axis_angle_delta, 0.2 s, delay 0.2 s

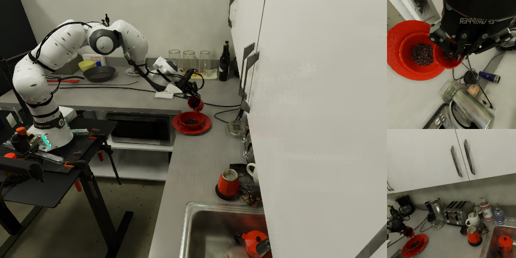R 640 508 181, 72 10 -68, 44 70 57, 9. Camera 807 -783 891, -12 79 -60, 99 15 0

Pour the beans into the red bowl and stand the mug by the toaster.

position: -0.1 -0.4 -0.2; rotation: -0.77 0.29 -0.57 0.6; gripper: 0.0
